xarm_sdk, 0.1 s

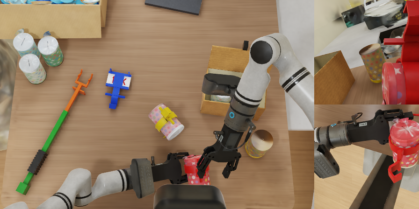R 206 -83 258, -62 27 -74, 9 -91 -41, 62. L 264 -45 54, 26 -90 -35, -93 -14 -35, 41. Camera -6 51 1324, 34 0 -94, 1 -100 0
right.set_servo_cartesian([205.6, -82.9, 258.3, -151.2, 32.5, 21.8])
right.set_gripper_position(848)
left.set_servo_cartesian([264.0, -44.8, 53.6, -135.3, -60.5, -122.3])
left.set_gripper_position(559)

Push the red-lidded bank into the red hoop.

right.set_servo_cartesian([205.4, -82.8, 258.3, -151.2, 32.4, 21.8])
right.set_gripper_position(850)
left.set_servo_cartesian([273.9, -53.5, 54.6, -148.6, -65.4, -105.9])
left.set_gripper_position(0)
